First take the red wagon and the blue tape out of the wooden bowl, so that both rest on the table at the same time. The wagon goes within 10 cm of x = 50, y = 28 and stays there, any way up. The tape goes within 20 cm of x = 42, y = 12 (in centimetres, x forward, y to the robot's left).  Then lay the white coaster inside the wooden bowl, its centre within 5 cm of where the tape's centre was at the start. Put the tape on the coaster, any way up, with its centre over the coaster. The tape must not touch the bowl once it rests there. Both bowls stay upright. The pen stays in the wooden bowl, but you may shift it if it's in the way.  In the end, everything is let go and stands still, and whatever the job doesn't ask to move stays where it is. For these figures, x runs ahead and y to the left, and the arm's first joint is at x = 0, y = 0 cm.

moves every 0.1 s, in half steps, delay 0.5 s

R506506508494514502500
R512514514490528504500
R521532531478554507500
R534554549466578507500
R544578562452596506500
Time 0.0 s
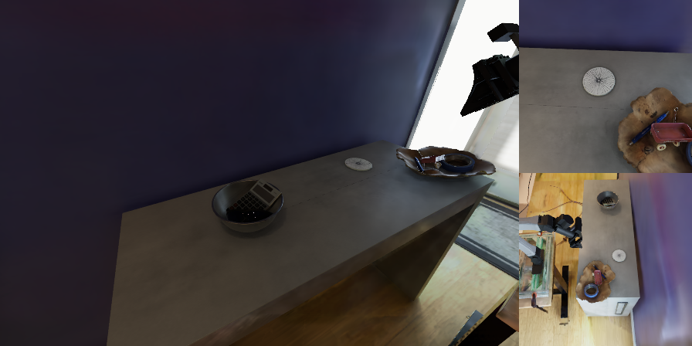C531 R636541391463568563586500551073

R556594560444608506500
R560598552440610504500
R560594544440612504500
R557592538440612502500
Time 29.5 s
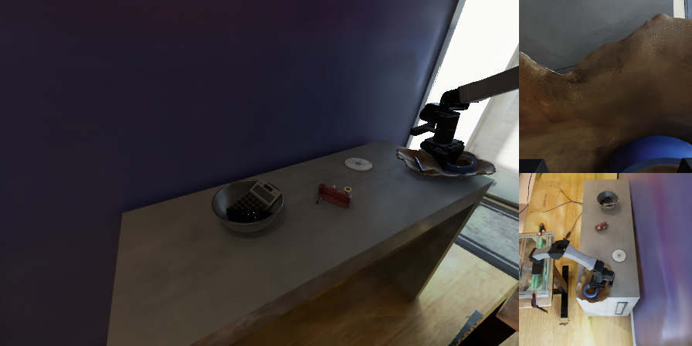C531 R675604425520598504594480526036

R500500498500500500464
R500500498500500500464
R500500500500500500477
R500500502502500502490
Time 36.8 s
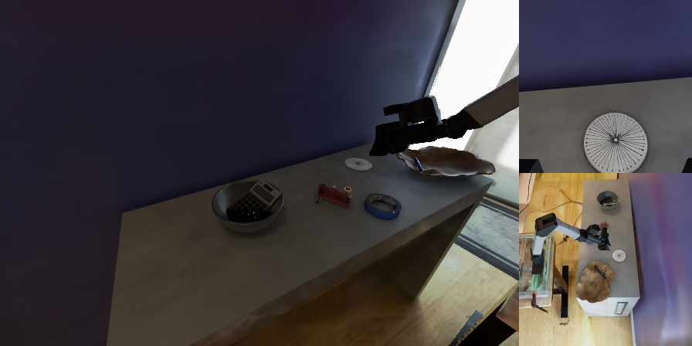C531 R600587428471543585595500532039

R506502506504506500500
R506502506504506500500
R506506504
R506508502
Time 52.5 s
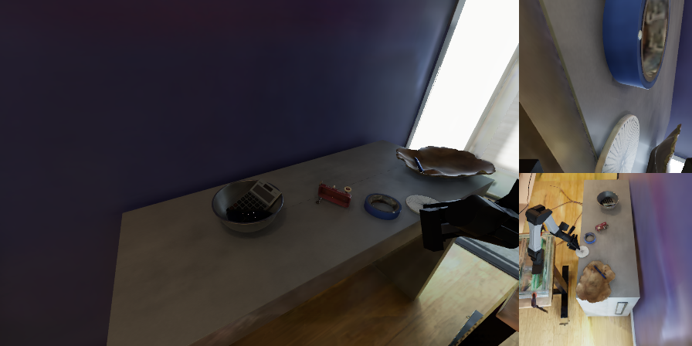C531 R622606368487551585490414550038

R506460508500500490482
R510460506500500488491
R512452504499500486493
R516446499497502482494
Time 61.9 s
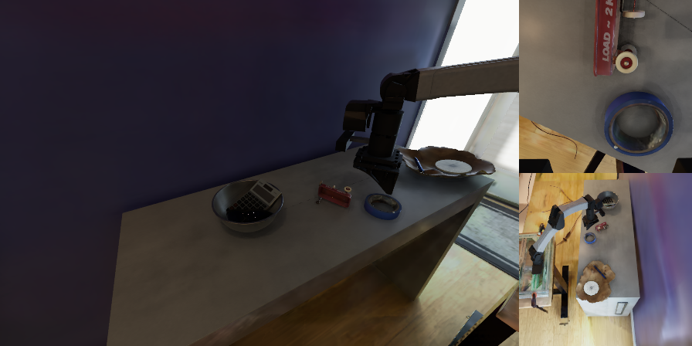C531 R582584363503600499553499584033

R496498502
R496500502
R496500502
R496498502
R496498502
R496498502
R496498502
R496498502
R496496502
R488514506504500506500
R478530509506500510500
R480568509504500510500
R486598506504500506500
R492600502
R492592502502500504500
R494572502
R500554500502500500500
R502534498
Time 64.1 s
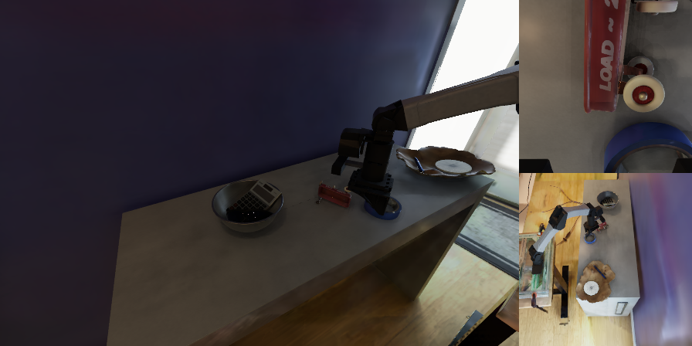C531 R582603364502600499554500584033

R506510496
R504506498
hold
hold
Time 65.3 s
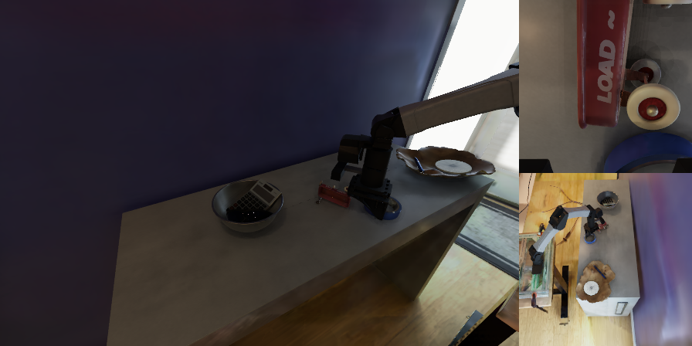C531 R582606363502600499554500584033

R500498500500500500490
R508480496498500496490
R516462491496500494490
R518414495496500494490
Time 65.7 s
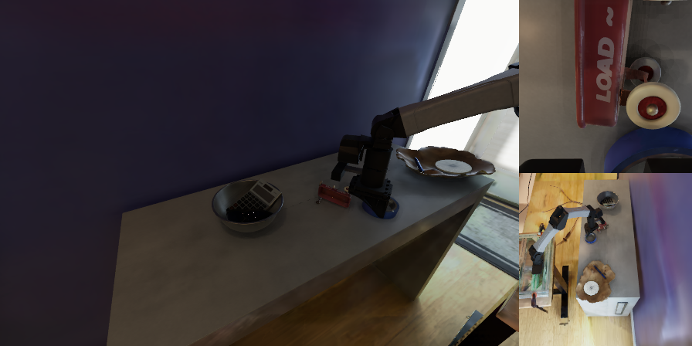C531 R583606363502600499554499584010

R518368499498502496490
R541348531500514502490
R566346562504526508490
R609374592504540508490
R638410607504548508490
R656444600500550502490
R651462593500548500490
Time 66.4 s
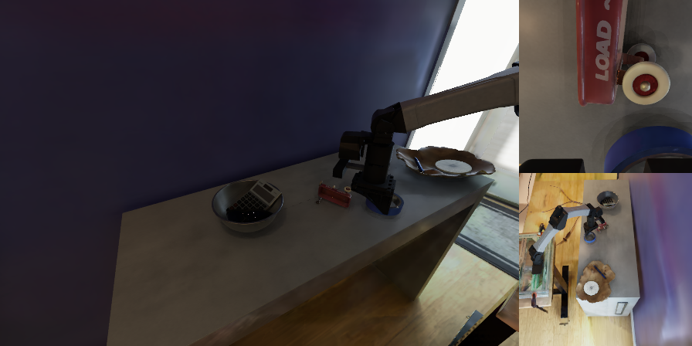C531 R584599363505600498554499584010

R633464593502546504490
R628460597506544508490
R628454599510544508490
R632452599510544506490
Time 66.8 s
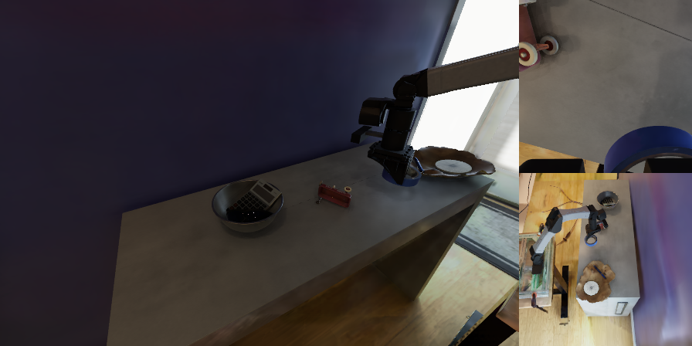C531 R605586379504600497573499568010

R634452595508544506490
R634450595506542504490
R630452597506540502490
R629468591500540500490
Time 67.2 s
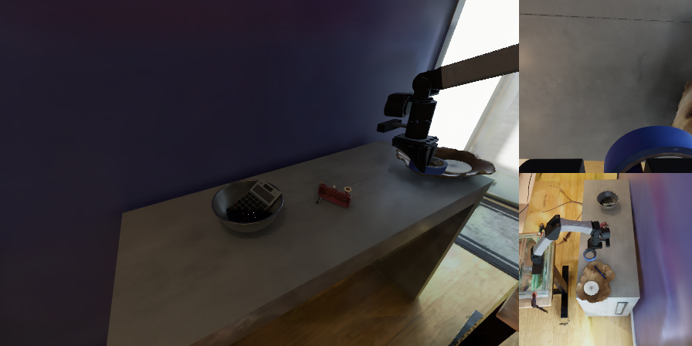C531 R628586394505600493590499544010

R613494572494534500490
R596506559494528500490
R559512528494516500490
R528512507494506500490
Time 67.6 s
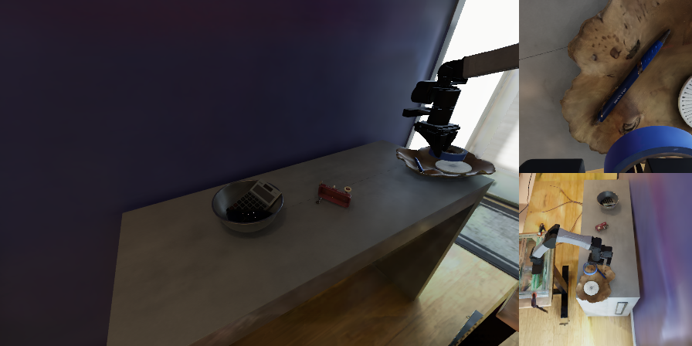C531 R650580413500600500599500517010

R506502492
R496496492
R496498492
R494496490
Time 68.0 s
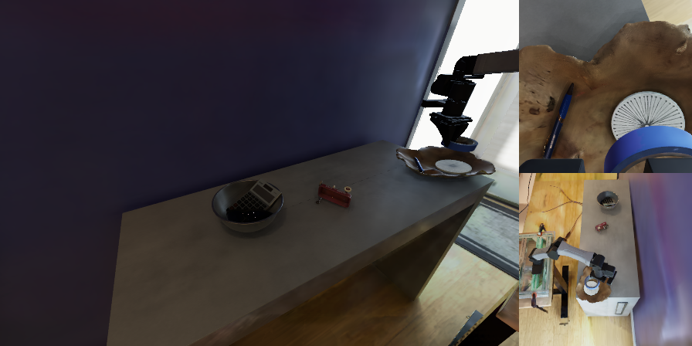C531 R668583427500600501600500497010

R494496490
R496496492
R496498492
R498498494
R498496498
R500492502
R500494504
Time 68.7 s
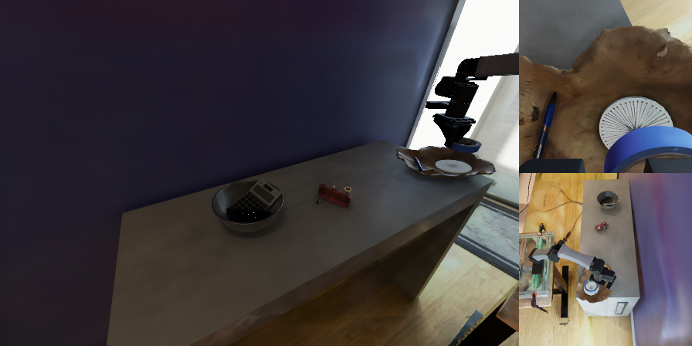C531 R669583426500600500600500496010

R500496504
hold
hold
R500514504502500492490
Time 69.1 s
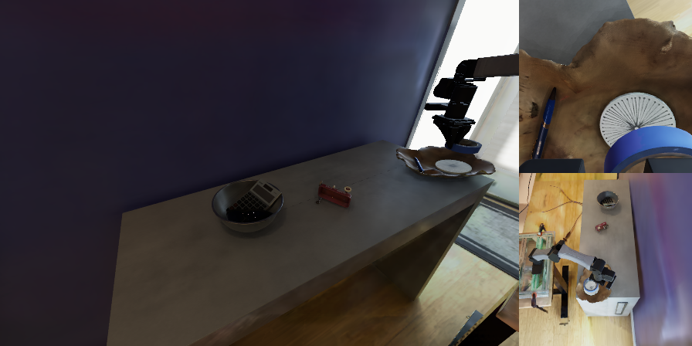C531 R669583425501600498600499496010

R502530508501502484490
R496564504499500480490
R492596502497500478490
R496604500495502482490
R502596502498506488490
R510568504502508492490
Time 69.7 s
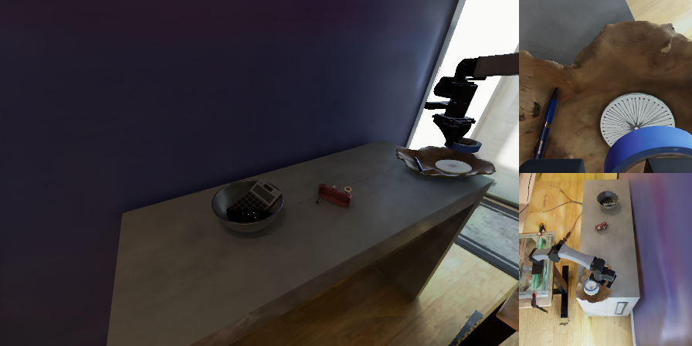C531 R669583425502600498600498498010

R512544504504508494490
R510528508506506494490
R508520508506506496490
R508518506504506496490
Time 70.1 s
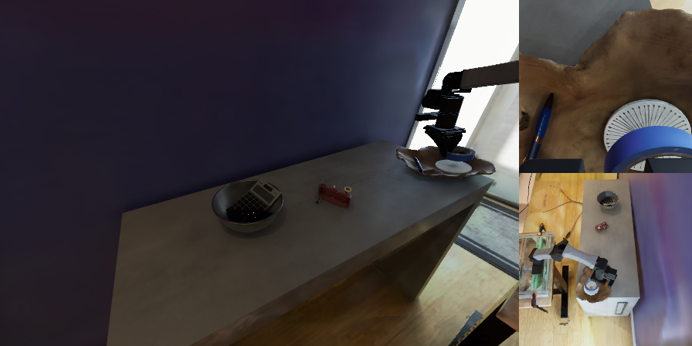C531 R666595423509599493600491502010

R510516502504506496490
R508516502502506496490
R508514502502506496490
R508508504504506496490
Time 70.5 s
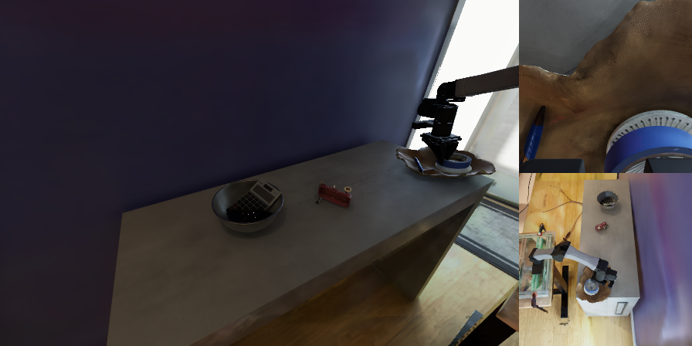C531 R666599423510599493599490502010

R506508502
R504504500
R502496504
R502494504
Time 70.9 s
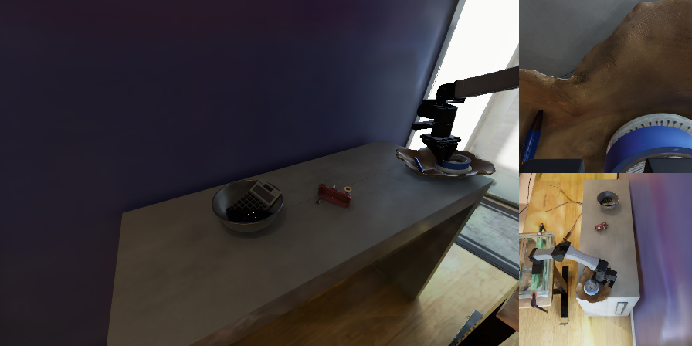C531 R666600423511599493599489501010

R502494502
R502494502
R502494502
R502494502
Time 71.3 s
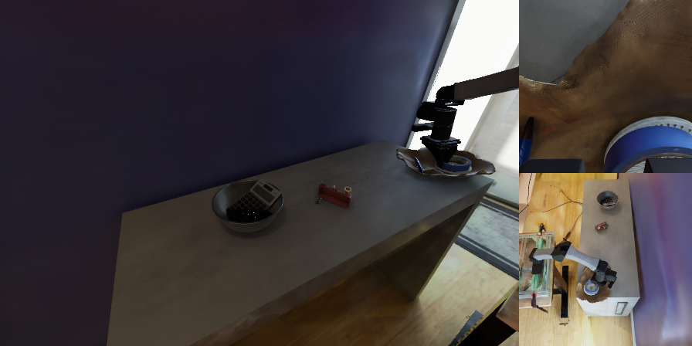C531 R667602423512599494599487499010

R502494502
R500494502
R500494500
R500494500
R500494500
R500494500
R500494500
R500494500
R500494500
R500494500
R500496502
R498496502
R496496502
R496496502
R496496502500498500524
R496496502500498500524
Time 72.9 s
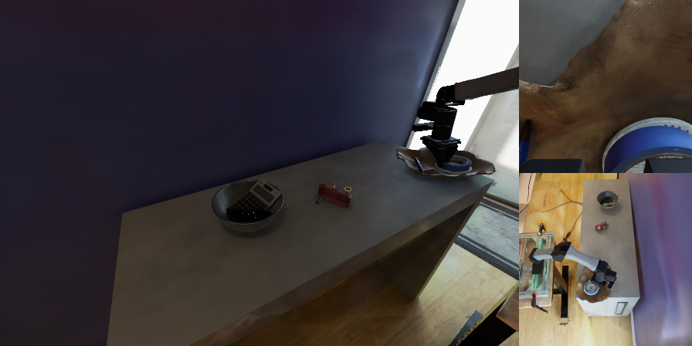C531 R668602423512599494599487498010

R496496502500498500522
R498496502
R498496502
R498496502
R498496502
hold
R498480494498500500500
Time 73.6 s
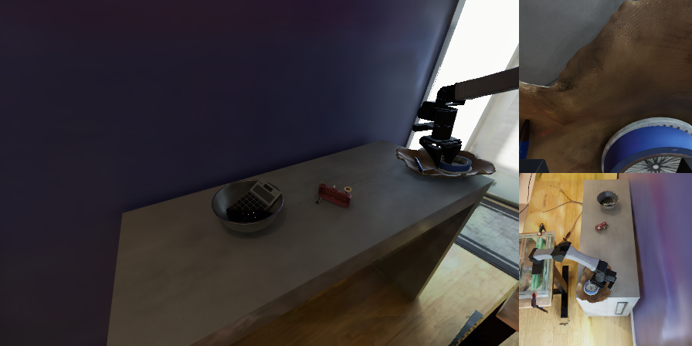C531 R668602423512599494599487498034

R498460488494500500500
R497412482502494506511
R495372476510486512511
R498366456527478519528
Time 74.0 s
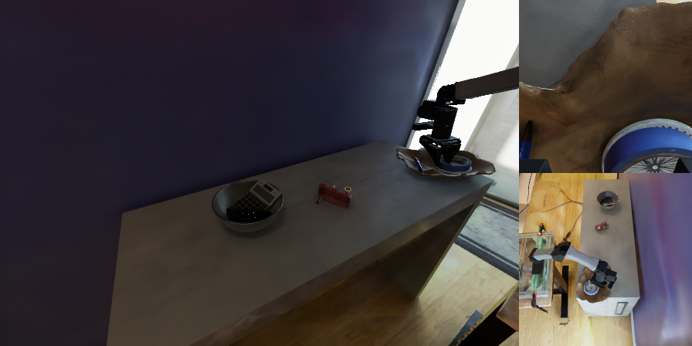C531 R667601424512599495599488498034

R500378440539472525521
R504428432527476521520
R505470460521484517506
R502512494510492512505
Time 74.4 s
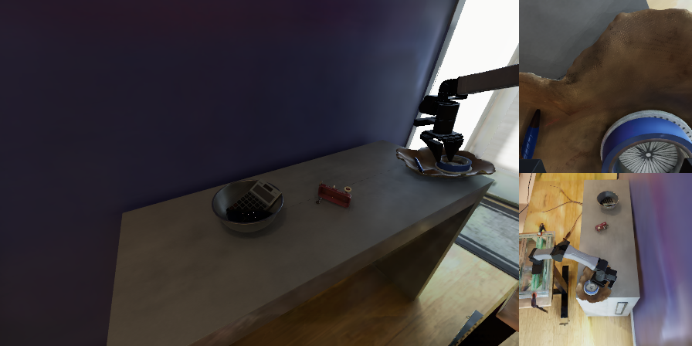C531 R668592425512599498599488500046

R500536500500496508500
R496538504496498506500
R496532504496500506500
R496532500496500506500
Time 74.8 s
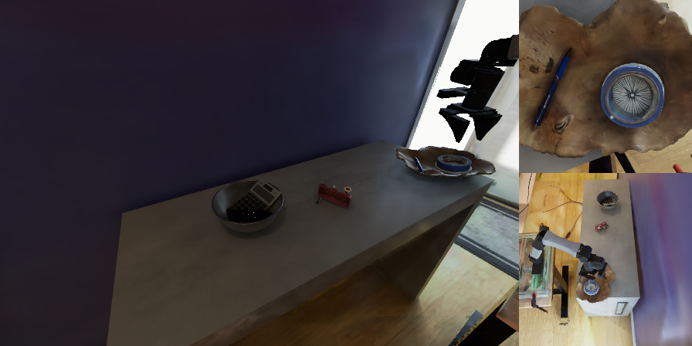C531 R669569412503599516599496511073

R496532500496500504500
R498530498494500504500
R498520500
R500516502
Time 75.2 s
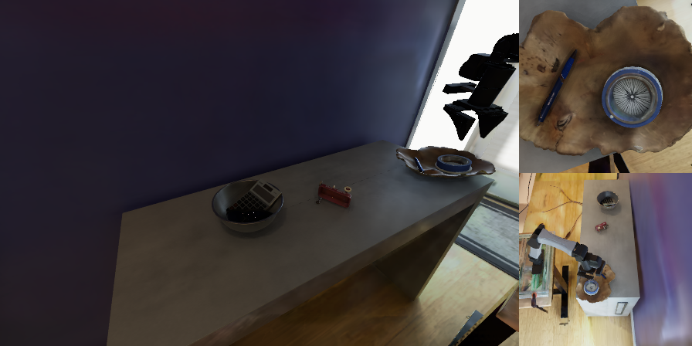C531 R669569412501598517599497512073

R500516500
R500514498
R500508498
hold
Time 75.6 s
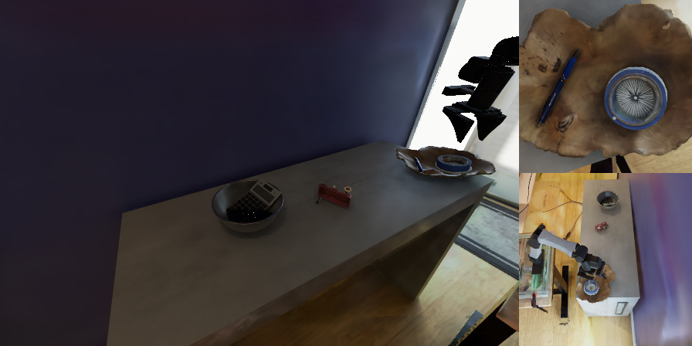C531 R668571412499599517599499512073

hold
hold
hold
hold
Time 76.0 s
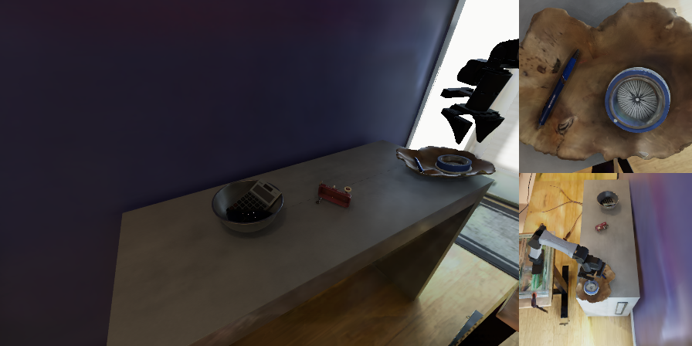C531 R668573412498599516599500512073

hold
hold
hold
hold
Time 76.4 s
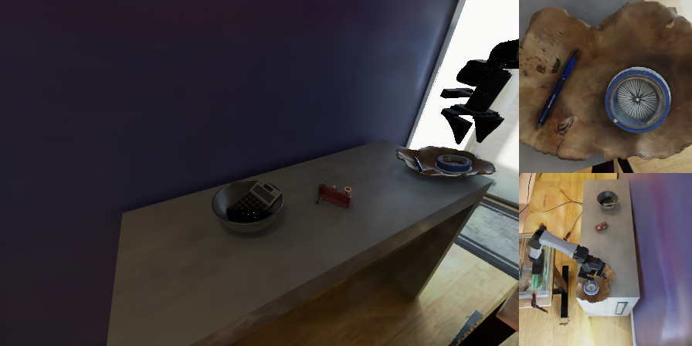C531 R668573412498599515599500512073

hold
hold
hold
hold
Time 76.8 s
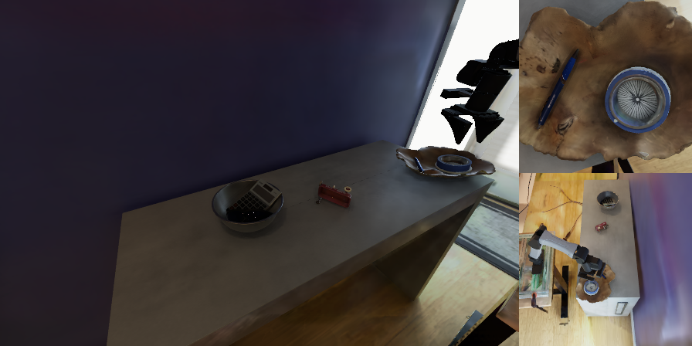C531 R668573412498599515599500512073

done
